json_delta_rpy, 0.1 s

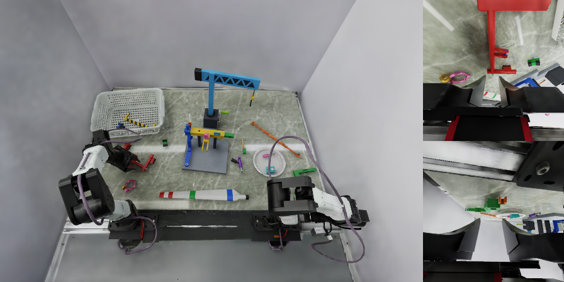R 94 -434 72, 44 3 -90, -13 99 -3, 55. L 246 331 58, 30 -16 -94, 81 -47 34, 34. Camera -150 -2 952, 50 -2 -86, 0 -100 2

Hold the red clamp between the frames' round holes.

{"right": {"grip": 0.65}}
